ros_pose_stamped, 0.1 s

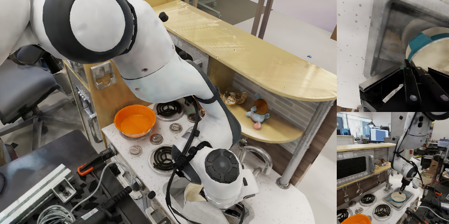R 567 -118 10, 26 9 -96, -31 95 1, 4. Camera 211 -333 777, 43 58 -69, 81 -59 0
pose: {position: {x: 0.5674, y: -0.1177, z: 0.0096}, orientation: {x: -0.156, y: 0.978, z: 0.025, w: 0.136}}
gripper: {position: 0.0039}

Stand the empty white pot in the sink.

pose: {position: {x: 0.5705, y: -0.1184, z: -0.0006}, orientation: {x: -0.156, y: 0.977, z: 0.020, w: 0.145}}
gripper: {position: 0.0001}
